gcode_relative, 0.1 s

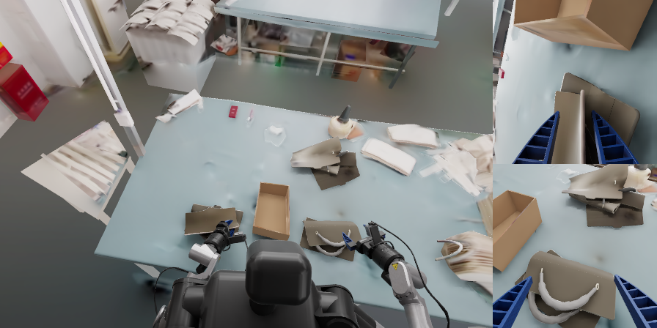R 345 -427 244, 77 28 -58, 37 -93 3, 102. L 406 131 82, 73 -32 -60, -68 -24 -69, 40. Camera -89 46 1387, 56 2 -83, 4 -100 1

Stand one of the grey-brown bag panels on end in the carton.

T2 G91 G1 X-0.3 Y0.4 Z0.5 A0.0 B0.0 C0.0 S0.0
